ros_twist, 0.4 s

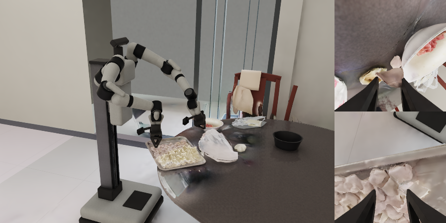R 313 -203 39, -1 -1 -100, -44 90 -1, 38. L 536 68 81, 27 52 -81, -25 85 46, 28. Camera 906 -1659 820, -32 88 -34, 94 34 0

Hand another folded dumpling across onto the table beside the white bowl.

right_twist: {linear: {x: 0.000, y: 0.000, z: 0.000}, angular: {x: 0.00, y: 0.00, z: 0.00}}
right_gripper: {position: 0.040}
left_twist: {linear: {x: 0.024, y: 0.019, z: -0.040}, angular: {x: 0.50, y: -0.22, z: -0.39}}
left_gripper: {position: 0.026}
